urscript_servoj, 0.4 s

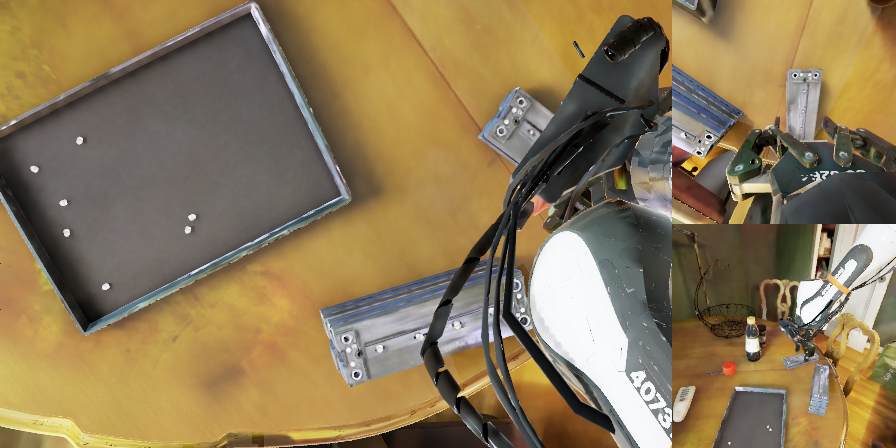R joints -6 34 -3 -118 3 152 112, 576 -92 35, 0 0 -100, 83 -56 0, 76. Camera 583 223 681, -9 -15 -98, 2 -99 15
servoj([-0.1006, 0.5857, -0.0524, -2.0592, 0.0578, 2.6495, 1.9549])
rq_move(35)

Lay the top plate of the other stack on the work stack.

servoj([-0.1022, 0.6069, -0.0507, -2.0472, 0.0570, 2.6592, 1.9490])
rq_move(63)
